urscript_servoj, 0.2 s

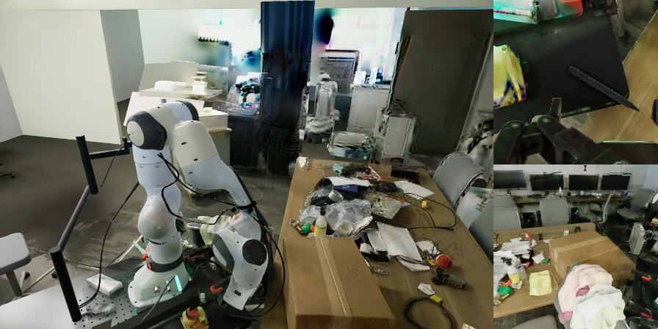R joints -30 -2 -35 -158 16 138 23, 154 -260 367, 7 37 -93, 98 -20 -1, 87. Camera -205 -900 1215, 48 78 -41, 85 -52 0
servoj([-0.5314, -0.0402, -0.6170, -2.7644, 0.2817, 2.4078, 0.3932])
rq_move(0)

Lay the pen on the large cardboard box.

servoj([-0.5308, -0.0402, -0.6182, -2.7650, 0.2817, 2.4082, 0.3932])
rq_move(11)
